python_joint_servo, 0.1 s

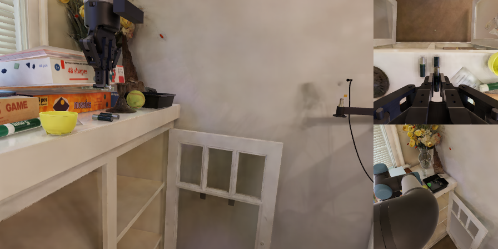R joints -211 -57 86 -118 -90 163, 645 -236 100, -1 0 -100, 25 97 0, 9. Camera 458 325 103, -2 -98 -18, -100 1 6
arm.servo_j([-3.689, -1.002, 1.492, -2.056, -1.567, 2.846])
arm.gripper.move(0.009)

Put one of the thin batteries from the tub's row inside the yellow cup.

arm.servo_j([-3.534, -1.015, 1.568, -2.125, -1.567, 3.002])
arm.gripper.move(0.000)
